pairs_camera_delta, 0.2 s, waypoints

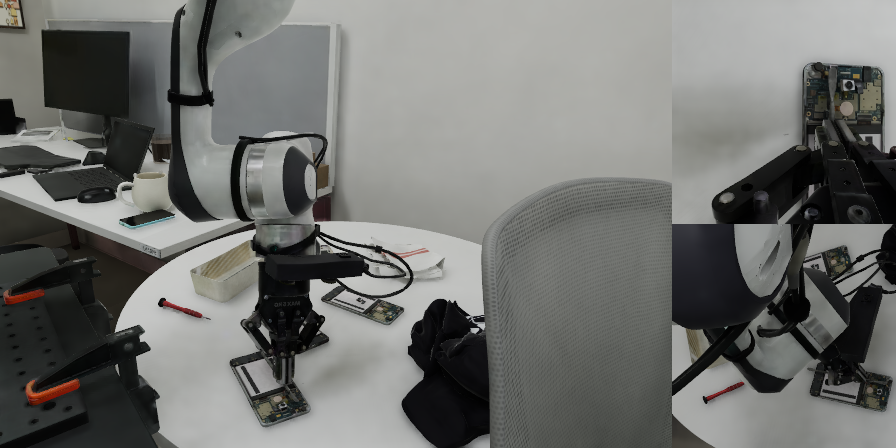R -76 216 669, 0 100 -6, -85 -4 -52, 4. Camera 465, 4 -94 -35

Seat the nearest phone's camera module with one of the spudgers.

position x=-1 y=-3 z=+0 rotation rx=+0.5 ry=+0.2 rz=+0.1 grip=-4
